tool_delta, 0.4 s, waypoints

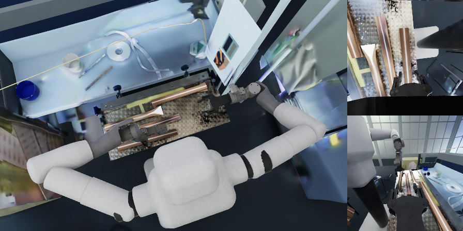R 141 1063 314, -95 0 -31, -31 -1 95, 50. L -123 1184 181, 21 98 6, 29 -1 -96, 46. Camera 1229, 1 97 25, 100 -1 0

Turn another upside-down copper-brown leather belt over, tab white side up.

R500500500500501500499 L497498519501475499501
